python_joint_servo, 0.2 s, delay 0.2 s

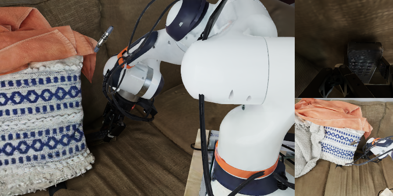R joints -77 95 31 -63 -7 147 -104, 485 455 160, -27 42 -87, -84 -54 0, 50. Camera -668 27 1193, 79 19 -58, 24 -97 0
arm.servo_j([-1.350, 1.660, 0.547, -1.097, -0.123, 2.574, -1.812])
arm.gripper.move(0.050)

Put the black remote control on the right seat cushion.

arm.servo_j([-1.481, 1.516, 0.532, -1.395, -0.092, 2.770, -1.718])
arm.gripper.move(0.011)
